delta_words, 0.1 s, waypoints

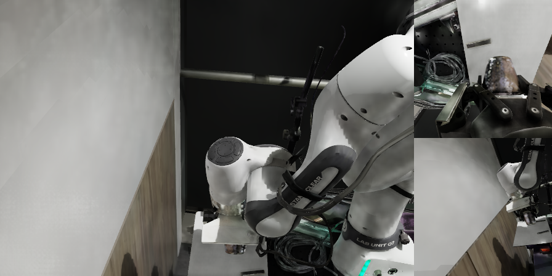R 71 844 746, 10 97 24, -99 8 11, 71. Camera 976, 0 59 81, 100 0 0

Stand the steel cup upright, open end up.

R left 13 up 9 away 12 tipaway 22 cw 8 tipright 3 close 41
